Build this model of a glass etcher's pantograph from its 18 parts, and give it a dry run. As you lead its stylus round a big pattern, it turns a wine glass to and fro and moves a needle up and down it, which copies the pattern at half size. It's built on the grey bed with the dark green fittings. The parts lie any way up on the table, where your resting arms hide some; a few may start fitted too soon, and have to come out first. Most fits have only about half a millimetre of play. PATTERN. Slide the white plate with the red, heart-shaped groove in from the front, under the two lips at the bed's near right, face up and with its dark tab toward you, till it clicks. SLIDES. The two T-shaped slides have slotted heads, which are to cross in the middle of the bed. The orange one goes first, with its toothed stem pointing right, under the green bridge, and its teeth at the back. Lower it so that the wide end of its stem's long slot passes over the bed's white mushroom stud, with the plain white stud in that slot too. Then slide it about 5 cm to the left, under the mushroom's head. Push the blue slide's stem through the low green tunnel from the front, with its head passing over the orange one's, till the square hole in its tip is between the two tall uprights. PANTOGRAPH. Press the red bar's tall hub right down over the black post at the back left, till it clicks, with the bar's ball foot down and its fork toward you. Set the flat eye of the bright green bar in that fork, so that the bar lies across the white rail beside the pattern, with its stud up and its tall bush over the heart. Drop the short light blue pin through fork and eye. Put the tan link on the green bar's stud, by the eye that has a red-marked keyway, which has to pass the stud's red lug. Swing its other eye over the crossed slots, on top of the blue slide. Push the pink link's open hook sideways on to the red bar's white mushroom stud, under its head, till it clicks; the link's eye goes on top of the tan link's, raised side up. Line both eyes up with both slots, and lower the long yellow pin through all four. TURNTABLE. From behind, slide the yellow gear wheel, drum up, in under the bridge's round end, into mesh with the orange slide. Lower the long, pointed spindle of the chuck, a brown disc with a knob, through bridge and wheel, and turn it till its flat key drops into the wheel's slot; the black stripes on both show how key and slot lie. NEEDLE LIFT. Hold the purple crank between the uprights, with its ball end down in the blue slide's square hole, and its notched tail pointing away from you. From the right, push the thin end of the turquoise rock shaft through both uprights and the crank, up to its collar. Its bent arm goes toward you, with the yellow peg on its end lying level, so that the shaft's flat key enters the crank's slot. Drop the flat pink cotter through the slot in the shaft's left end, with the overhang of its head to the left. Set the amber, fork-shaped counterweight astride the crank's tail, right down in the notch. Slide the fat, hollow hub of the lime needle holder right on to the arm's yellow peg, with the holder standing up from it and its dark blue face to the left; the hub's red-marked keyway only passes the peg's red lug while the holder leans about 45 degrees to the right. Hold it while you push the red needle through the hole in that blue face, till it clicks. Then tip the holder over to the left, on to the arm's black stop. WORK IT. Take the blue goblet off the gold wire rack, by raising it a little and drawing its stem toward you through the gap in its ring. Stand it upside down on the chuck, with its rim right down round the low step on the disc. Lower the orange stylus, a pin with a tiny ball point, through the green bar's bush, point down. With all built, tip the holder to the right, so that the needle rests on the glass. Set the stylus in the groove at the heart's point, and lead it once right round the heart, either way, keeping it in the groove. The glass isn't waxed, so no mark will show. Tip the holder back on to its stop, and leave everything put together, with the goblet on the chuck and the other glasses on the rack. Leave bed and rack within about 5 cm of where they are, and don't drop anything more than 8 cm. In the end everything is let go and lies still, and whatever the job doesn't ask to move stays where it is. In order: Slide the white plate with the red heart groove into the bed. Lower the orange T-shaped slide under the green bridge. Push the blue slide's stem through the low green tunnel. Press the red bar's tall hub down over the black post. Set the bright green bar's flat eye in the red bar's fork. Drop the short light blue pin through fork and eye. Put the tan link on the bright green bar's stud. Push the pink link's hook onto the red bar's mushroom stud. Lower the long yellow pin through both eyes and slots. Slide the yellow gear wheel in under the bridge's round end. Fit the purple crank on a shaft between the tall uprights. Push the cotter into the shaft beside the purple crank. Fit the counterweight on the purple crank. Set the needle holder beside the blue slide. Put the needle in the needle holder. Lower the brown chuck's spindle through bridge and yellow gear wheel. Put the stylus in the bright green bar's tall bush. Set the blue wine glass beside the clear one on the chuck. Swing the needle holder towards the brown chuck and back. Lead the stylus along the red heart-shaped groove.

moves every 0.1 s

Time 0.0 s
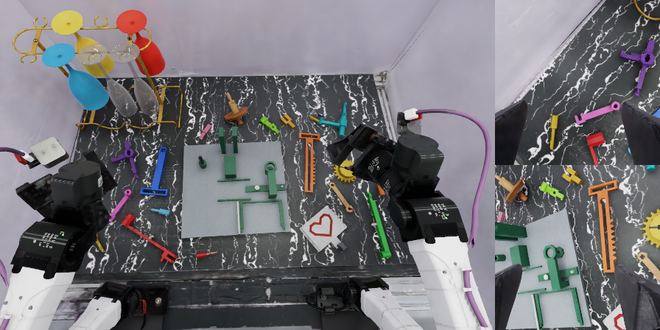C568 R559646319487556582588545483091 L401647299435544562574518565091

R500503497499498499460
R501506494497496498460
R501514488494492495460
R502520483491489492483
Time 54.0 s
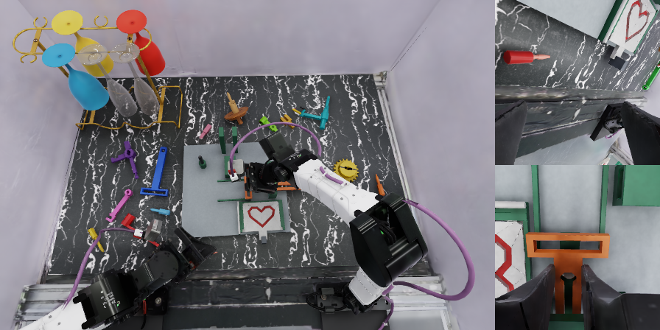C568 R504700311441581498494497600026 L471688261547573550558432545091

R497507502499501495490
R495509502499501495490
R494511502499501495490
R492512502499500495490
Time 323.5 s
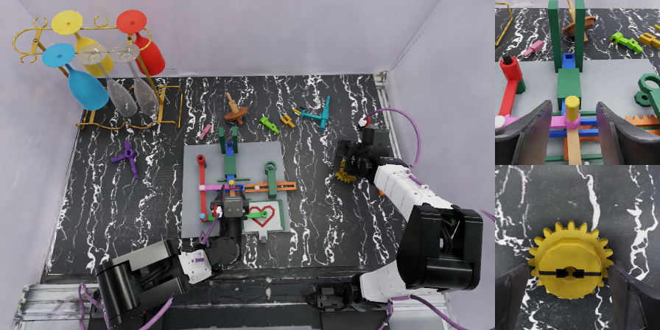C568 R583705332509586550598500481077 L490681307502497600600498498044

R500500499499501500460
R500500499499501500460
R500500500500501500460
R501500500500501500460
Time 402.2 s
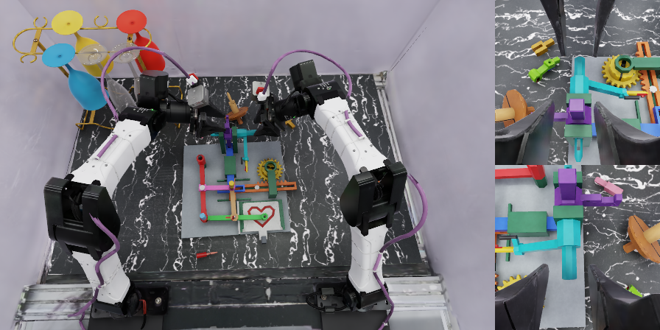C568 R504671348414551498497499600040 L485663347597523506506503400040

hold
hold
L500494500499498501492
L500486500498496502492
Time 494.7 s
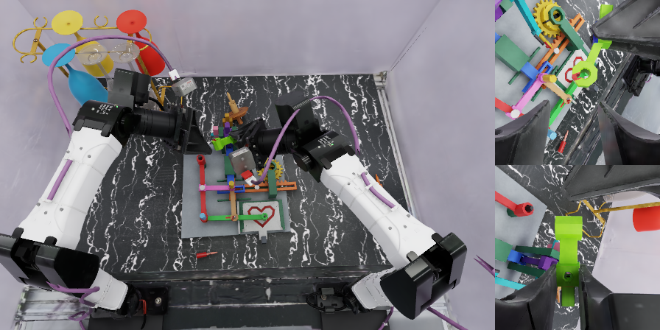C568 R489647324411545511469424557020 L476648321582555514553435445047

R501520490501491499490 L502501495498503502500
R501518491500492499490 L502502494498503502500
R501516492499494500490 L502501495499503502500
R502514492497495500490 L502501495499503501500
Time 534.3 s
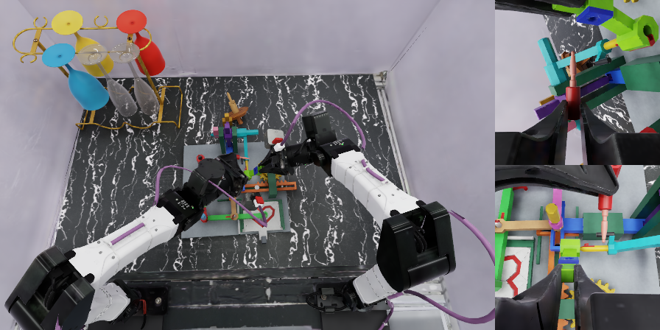C568 R508676318408539495495500600012 L491676325555556562466583456013

R499501496
R499501496
R499501496
R499501496
R499501496
R499501496
R499501496
R499501495
R499501494499499500490
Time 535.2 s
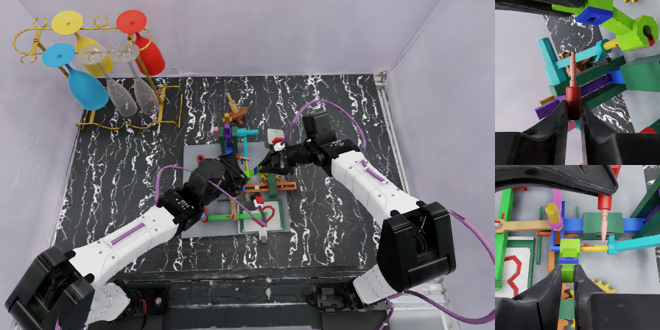C568 R508675318408539496495500600012 L491676325555556562466583456013

R499502492500499500490
R498502490501499500490
R498503489502499500490
R497503488502499500490
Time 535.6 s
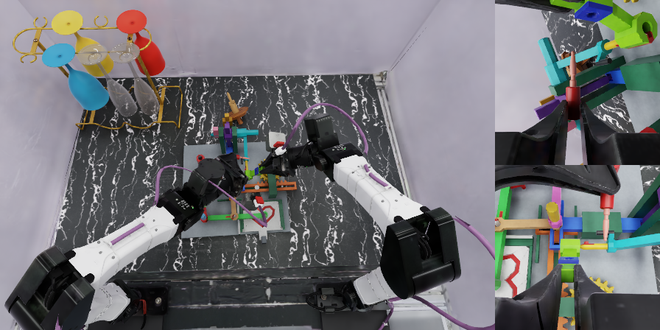C568 R508675317408539498496495600012 L491676325555556562466583456013

R497504489
R497506490
R496507492497499500490
R496507493496499499490
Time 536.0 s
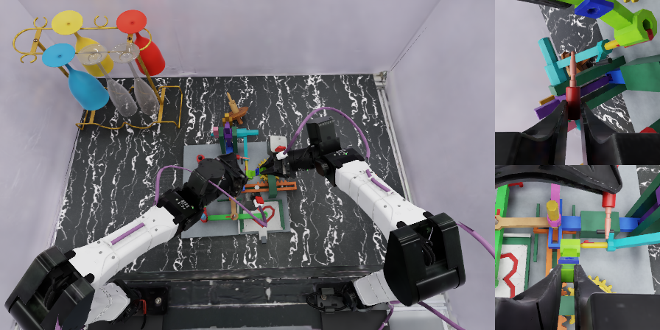C568 R509675316408539500497492600012 L491676325555556562466583456013

R496506494496498499490
R496506495496498499490
R496505497496498499490
R496505498496498499490
R496505499496498499490
R496505500496498499490
R496505500496498499490
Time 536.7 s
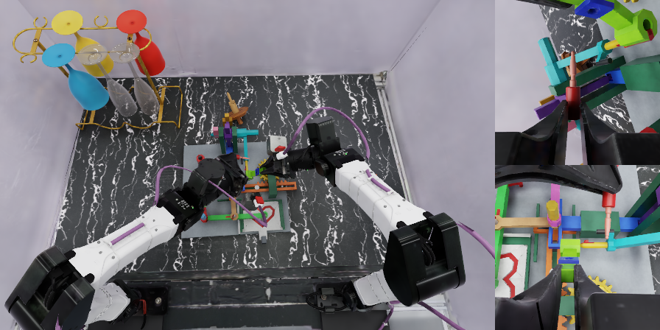C568 R509675316408539500497492600012 L491676325555556562466583456012

R496506500496498499490
R496506500496498499490
R496506500496498500490
R496506500497498500490
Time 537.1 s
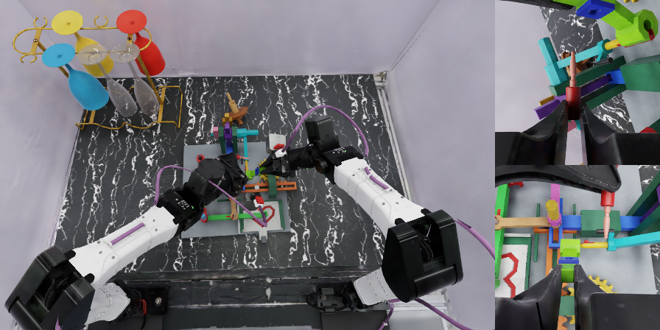C568 R509676317408540499497494600012 L491676325555556562466583456012

R496504498
R497501497
R498499497
R499499497
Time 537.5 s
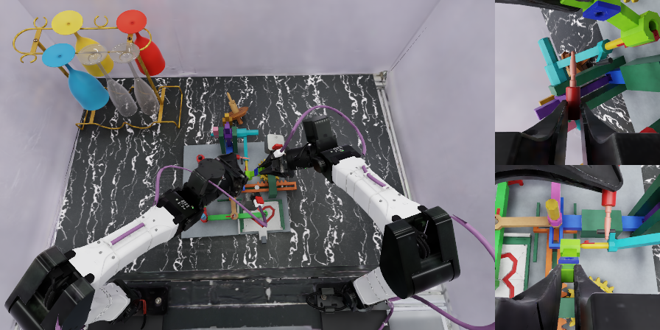C568 R508677317408540498496494600012 L491676325555556562466583456012

R499499498
R499499498
R499499498
R499499498
R499499498
R499499498
R499500498
R499500498
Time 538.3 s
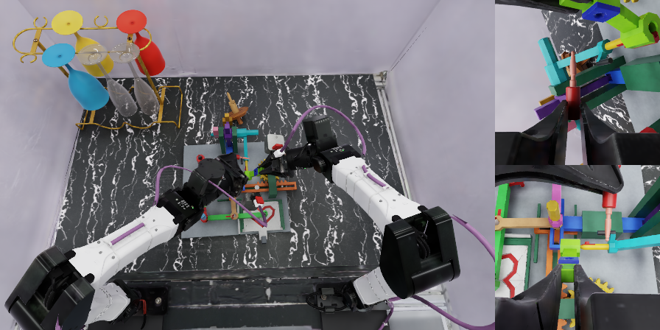C568 R508677317408540498495494600012 L491676325555556562466583456012

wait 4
R501502499
R500503499
R500504498
R500505498498500499490
R500505499
R500505499
R501504501
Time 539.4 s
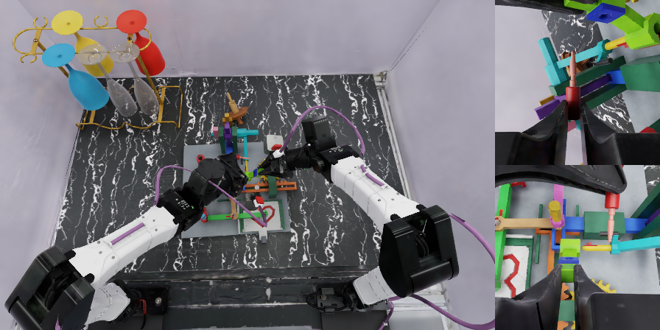C568 R507677316408540497495495600012 L491676325555556562466583456012

R500502502
R500502503
R500501504
R501501504500501500490
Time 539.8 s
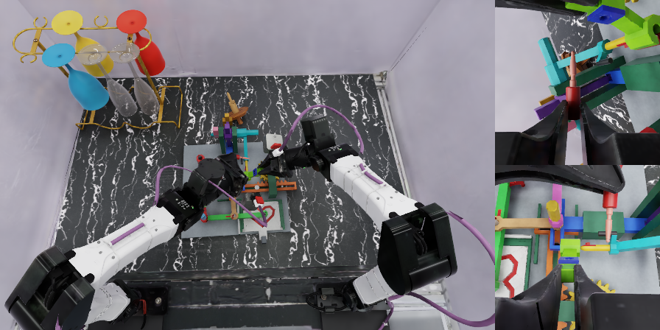C568 R507678317408540497495496600012 L491676325555556562466583456012

R501500504
R501500504
R501500505
R501500505
R501500505
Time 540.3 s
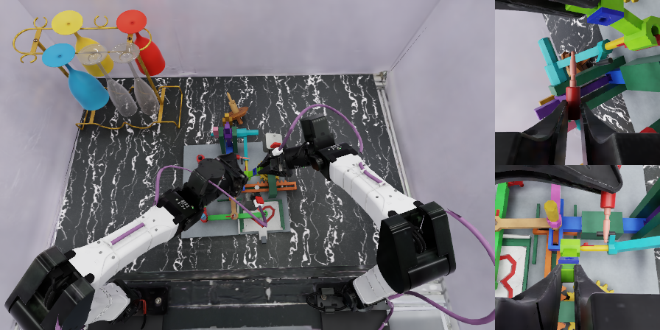C568 R507678317408540497495496600012 L491676325555556562466583456012

R502500504
R502500503
R502500503
R501500502
hold
R500499502
R501498503
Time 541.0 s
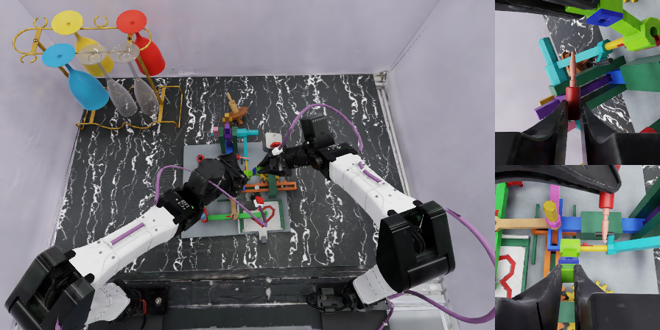C568 R507678318408540497495496600012 L491676325555556562466583456012

R501498504501501500490
R501499504
R501499504
R501499506
